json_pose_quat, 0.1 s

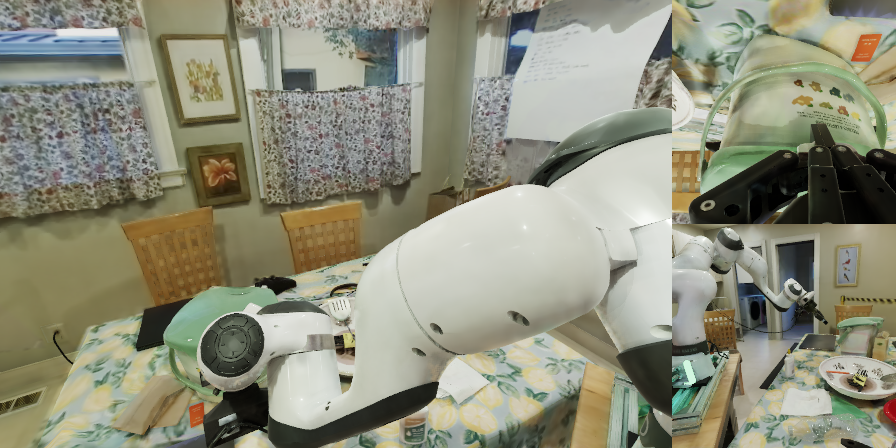R 669 324 209, 63 -29 -72, 43 90 1, 0. Camera 161 560 711, 63 -69 -36, -76 -65 -6
{"arm": {"position": [0.669, 0.324, 0.209], "rotation": [0.363, 0.209, 0.905, -0.076], "gripper": 0.000}}

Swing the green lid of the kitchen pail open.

{"arm": {"position": [0.691, 0.349, 0.211], "rotation": [0.398, 0.195, 0.892, -0.087]}}
